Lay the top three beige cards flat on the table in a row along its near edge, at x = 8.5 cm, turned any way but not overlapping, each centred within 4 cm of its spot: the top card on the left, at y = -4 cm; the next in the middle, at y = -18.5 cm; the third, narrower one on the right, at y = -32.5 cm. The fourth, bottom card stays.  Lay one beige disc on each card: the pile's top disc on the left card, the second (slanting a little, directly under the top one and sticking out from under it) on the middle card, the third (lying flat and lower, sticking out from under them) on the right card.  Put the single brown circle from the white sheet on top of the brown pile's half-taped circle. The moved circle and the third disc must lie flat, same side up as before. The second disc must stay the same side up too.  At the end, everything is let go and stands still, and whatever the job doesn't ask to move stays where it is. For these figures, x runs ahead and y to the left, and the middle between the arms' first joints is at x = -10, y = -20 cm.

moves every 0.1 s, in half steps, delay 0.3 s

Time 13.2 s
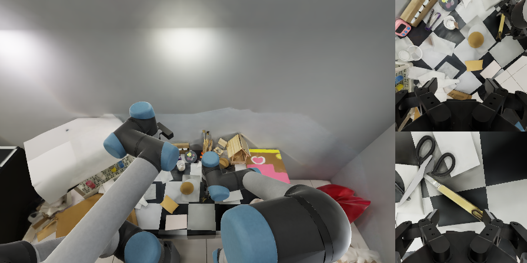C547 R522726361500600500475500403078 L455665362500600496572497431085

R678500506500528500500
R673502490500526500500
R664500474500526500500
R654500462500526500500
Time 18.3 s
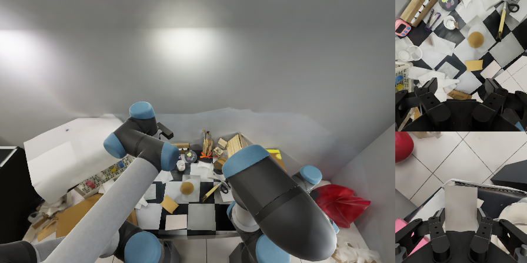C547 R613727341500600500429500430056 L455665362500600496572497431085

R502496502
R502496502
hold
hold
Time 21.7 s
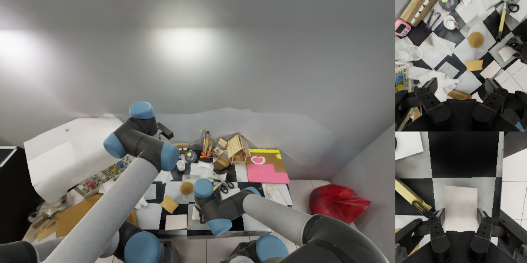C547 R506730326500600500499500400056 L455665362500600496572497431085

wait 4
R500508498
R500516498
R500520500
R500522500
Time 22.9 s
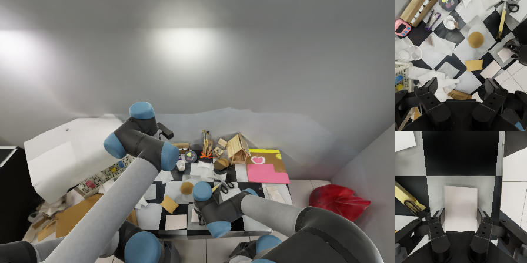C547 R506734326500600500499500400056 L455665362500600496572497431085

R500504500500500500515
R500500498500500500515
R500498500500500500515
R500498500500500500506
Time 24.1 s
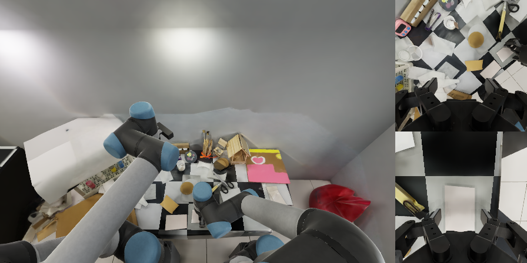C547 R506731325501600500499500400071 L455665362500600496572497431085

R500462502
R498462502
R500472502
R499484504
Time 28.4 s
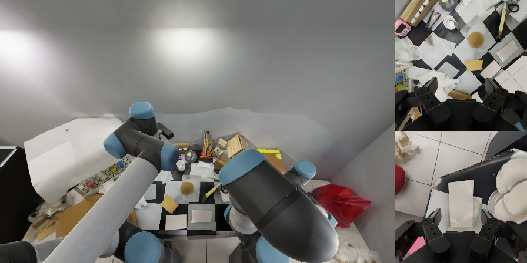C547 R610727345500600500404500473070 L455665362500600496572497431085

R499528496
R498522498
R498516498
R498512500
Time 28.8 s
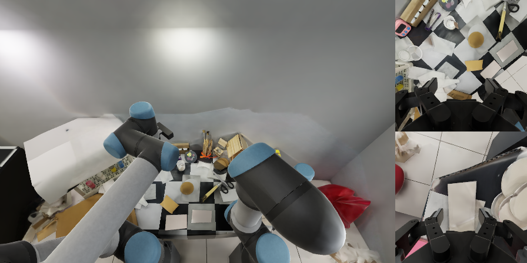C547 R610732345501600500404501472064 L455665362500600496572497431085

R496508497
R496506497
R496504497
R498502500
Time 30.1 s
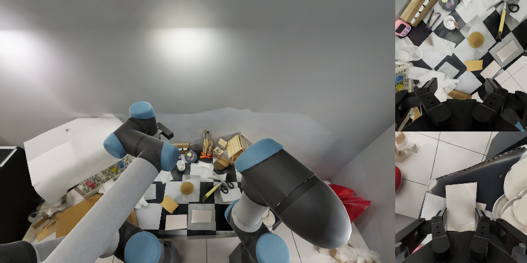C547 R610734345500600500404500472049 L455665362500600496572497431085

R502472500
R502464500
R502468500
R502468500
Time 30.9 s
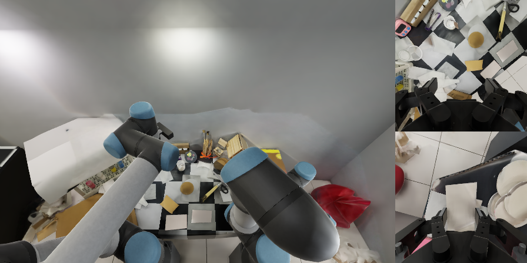C547 R610726345500600500404500472049 L455665362500600496572497431085

R502484502
R502494500
R502496500
R502496500
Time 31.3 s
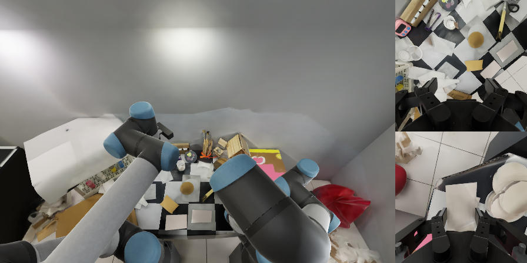C547 R610722345500600500404500472049 L455665362500600496572497431085

hold
hold
hold
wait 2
R493500503500498500490
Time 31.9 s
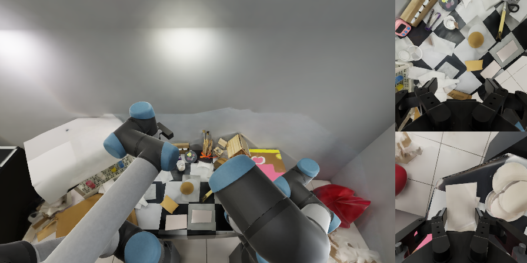C547 R610721345500600500404500472049 L455665362500600496572497431085

R468502510500486500490
R433504518500470500490
R397508519498454502490
R369512516498442502490
R346514505498434502490
R335516491498426500490
R332518472496422499490
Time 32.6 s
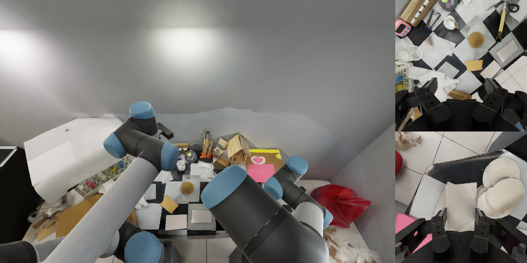C547 R594722348500600499414499449049 L455665362500600496572497431085

R338520455496420499490
R350522441496422501490
R367522430498426502490
R390520428498434502490
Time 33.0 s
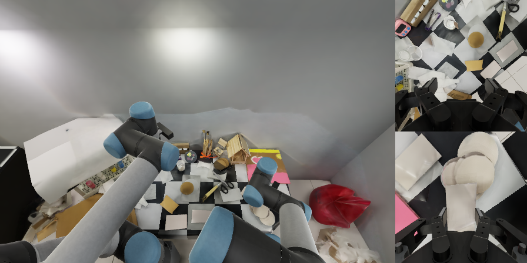C547 R565725345501600498447499415049 L455665362500600497572497431085

R414518430498444500490
R440514444498458500490
R462510462498472500490
R483506481498488500490
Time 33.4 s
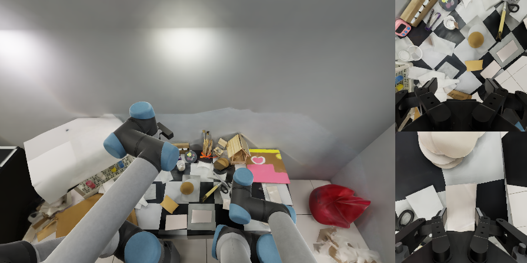C547 R543728333501600497487497401049 L455665362500600497572497431085

R495504493
R501504496
R500502498
R498502498
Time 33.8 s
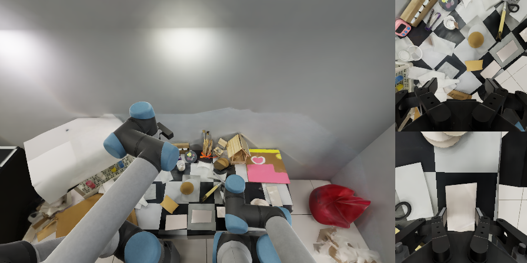C547 R539729329502600497498497400049 L455665362500600497572497431085

hold
hold
hold
hold
R500508498
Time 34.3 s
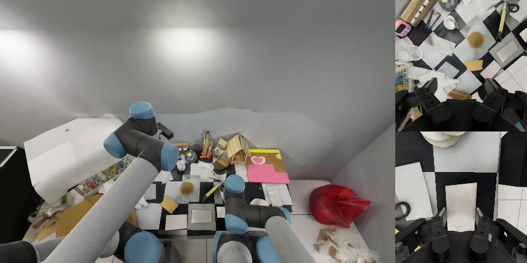C547 R539729328502600496498497400049 L455665362500600497572497431085

R500516498
R500522500
R500522500
R500518500
R500516498
R500510500
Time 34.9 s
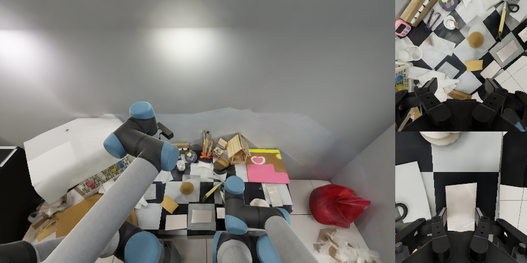C547 R539732329502600497498497400049 L455665362500600497572497431085

R500508498
R500504500500500500536
R500502500500500500536
R500498500500500500536
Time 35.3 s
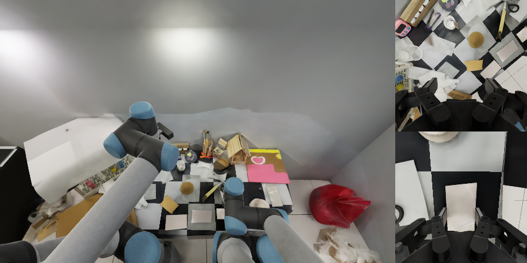C547 R539734328502600496498496400049 L455665362500600497572497431085

R500496500500500500524
R500494500500500500512
R500490502
R500480502
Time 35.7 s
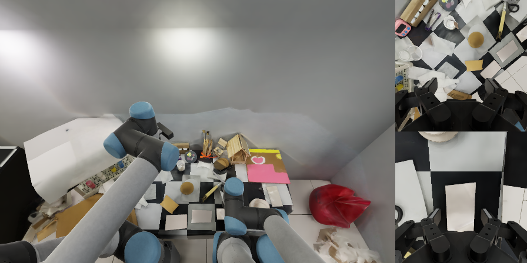C547 R539735328502600496498496400084 L455665362500600497572497431085

R499470504
R500464502
R500464502
R500474502
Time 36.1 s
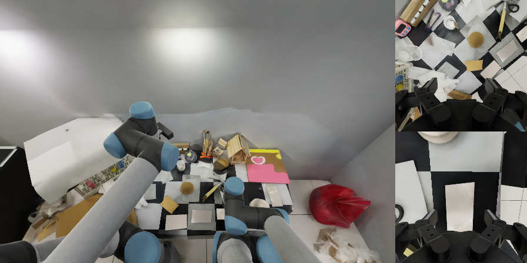C547 R539732328502600496498496400085 L455665362500600497572497431085

R499486504
R499496504
hold
hold
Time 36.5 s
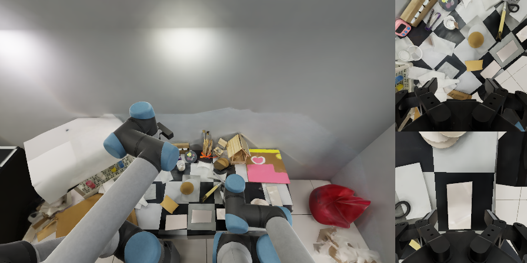C547 R539727328502600496498496400085 L455665362500600497572497431085

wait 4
R504500501500504500500
R511500504500514500500
R520498510500530498500
R532498512500546498500
R544498517501560496500
R554498516501572496500
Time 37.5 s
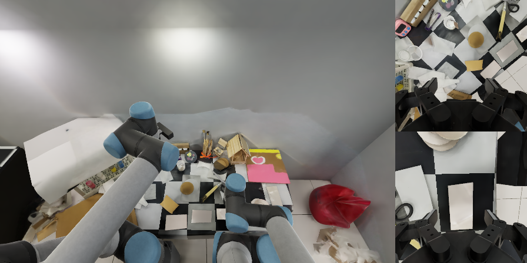C547 R540727329502600496491496400085 L455665362500600497572497431085

R560498518501582494500
R566498515501590494500
R571498514501594494500
R576496508501598494500
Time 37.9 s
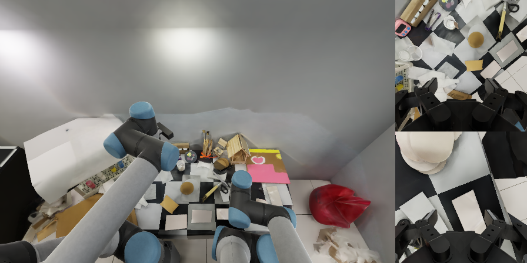C547 R549726332503600496450498413085 L455665362500600497572497431085

R577496504502598492500
R575494500502596492500
R570496495502592492500
R567496492501588494500
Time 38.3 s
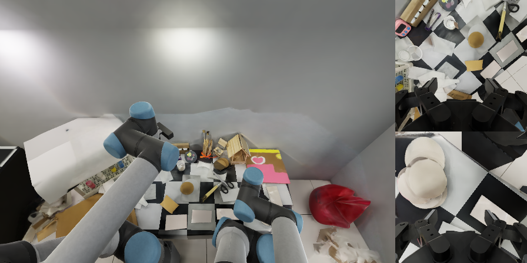C547 R562726334504600494410501457085 L455665362500600497572497431085

R561496489501580494500
R553496490501570494500
R543498490501558494500
R532498492501544496500
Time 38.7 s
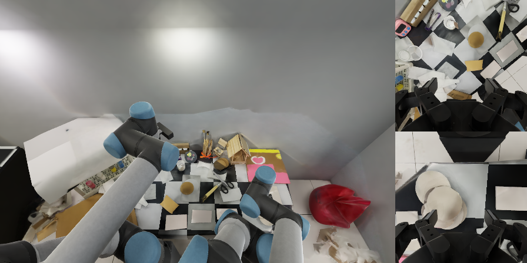C547 R574725333505600493401506512085 L455665362500600497572497431085

R520500494500526498500
R509500496500512500500
hold
hold
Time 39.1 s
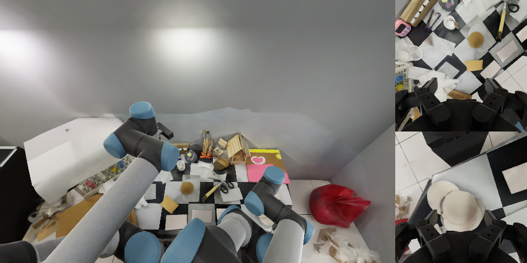C547 R581725332505600492409508540085 L455665362500600497572497431085

hold
hold
R500512498
R503524496
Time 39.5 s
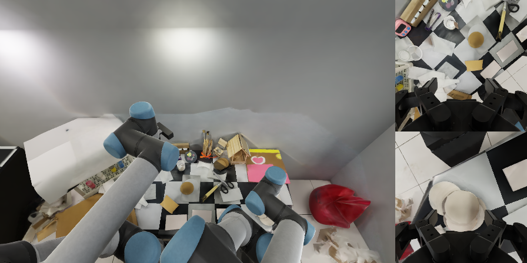C547 R581725332505600492409508542085 L455665362500600497572497431085

R501522496
R501520496
R501520496
R501522496
R501518496
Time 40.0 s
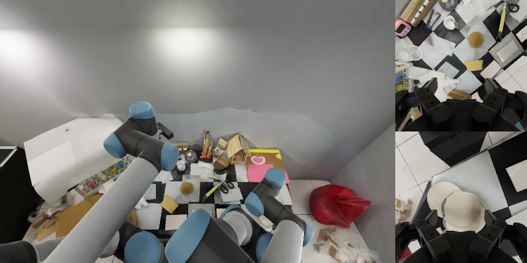C547 R581728331505600492410508542085 L455665362500600497572497431085

R501516496
R499516496
R498514498
R498508498
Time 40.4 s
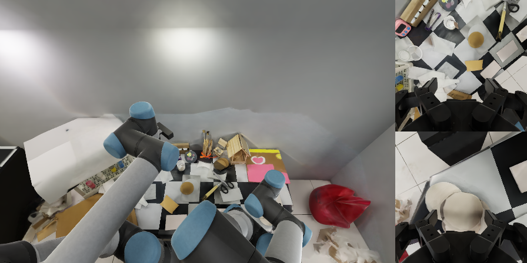C547 R582731331505600492410508542085 L455665362500600497572497431085

R498506498
hold
hold
hold
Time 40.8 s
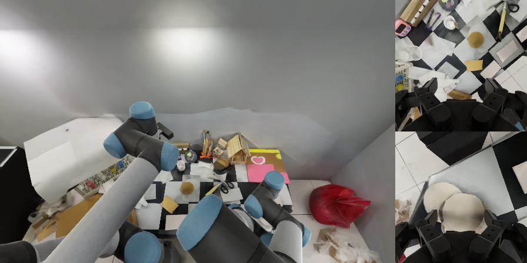C547 R582732331505600492410508542085 L455665362500600497572497431085

R498500500
R498500500500500502478
R500498500500500502478
R500498500500500500481
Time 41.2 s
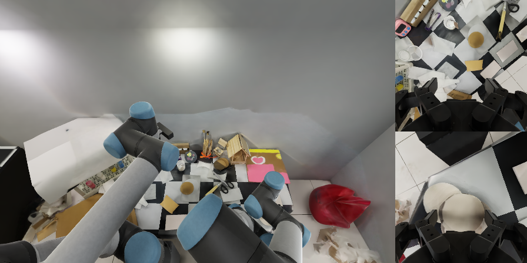C547 R582733331505600492410508542085 L455665362500600497572497431085

R502496500500500500489
R502494500500500500489
R502492502500500500489
R502482502
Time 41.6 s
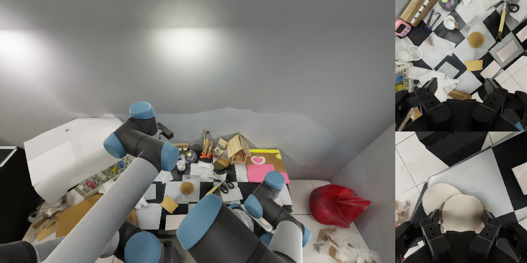C547 R581733330504600491410508542075 L455665362500600497572497431085

R502472502
R502464502
R502464502
R502472502
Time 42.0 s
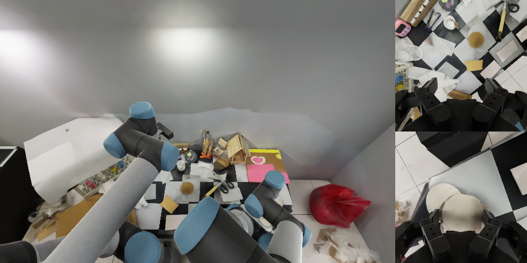C547 R581730330504600491410507542075 L455665362500600497572497431085

R502482502
R502492502
R504496503
R504498503
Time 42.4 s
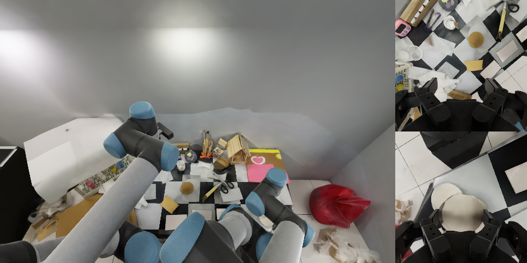C547 R581726330504600491410507542075 L455665362500600497572497431085

R502498502
hold
hold
hold
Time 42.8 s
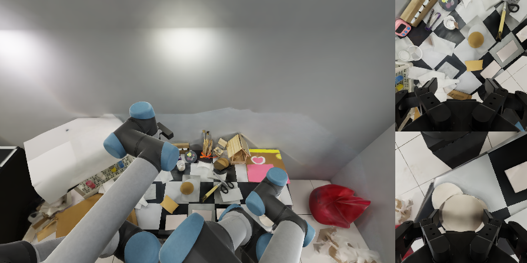C547 R582725331504600491409508542075 L455665362500600497572497431085

hold
R500498502500498500490
R492498509500492500490
R482496519502486500490
R468494528502478500490
R458492537502470500490
R445492544502462502490
R432492548502458502490
R415492551502454502490
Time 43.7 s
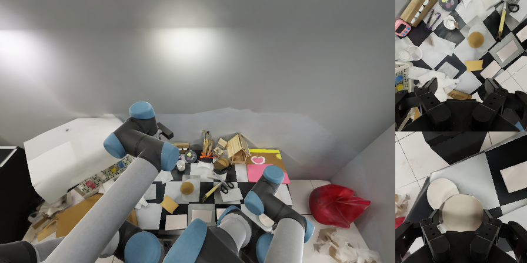C547 R577724335505600493405507530075 L455665362500600497572497431085

R399494550502450502490
R383496545502444502490
R370500538502442502490
R356502527502440502490
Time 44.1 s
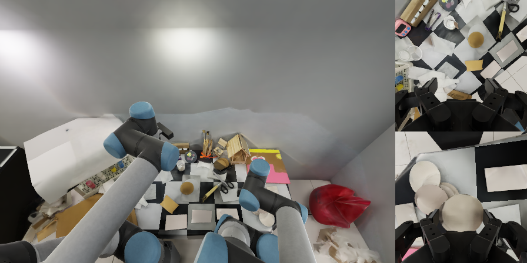C547 R563722344506600496400506503075 L455665362500600497572497431085

R347506513501440504490
R338508497501440504490
R333510480501440504490
R332514464499442504490
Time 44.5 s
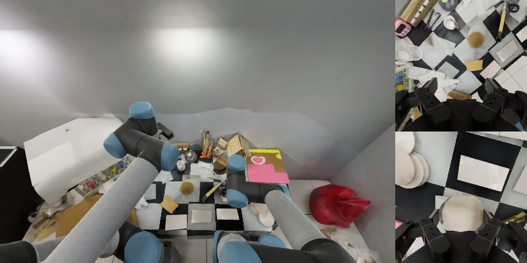C547 R538723350505600499406504466075 L455665362500600497572497431085

R337516446499444504490
R346520434500446502490
R358520424500450502490
R373520419500454502490
